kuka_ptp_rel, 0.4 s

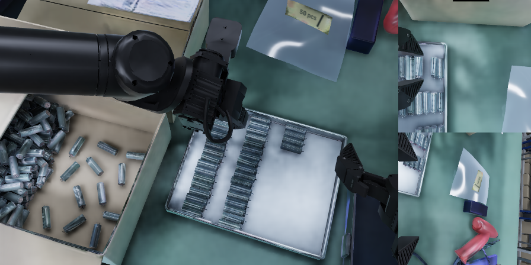R joints 3 -14 -8 -146 -33 83 -10, 480 -221 161, 79 15 -59, 19 -98 0, 108. L joints 92 151 73 -90 145 18 60, 521 44 58, 29 -1 -96, -4 -100 0, 39. Camera 131 -21 783, 43 12 -89, 27 -96 0

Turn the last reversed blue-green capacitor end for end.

L: PTP_REL {A1 -10.02, A2 9.77, A3 -7.75, A4 9.94, A5 -29.56, A6 34.54, A7 -31.98}
L: GRIP(28.2)
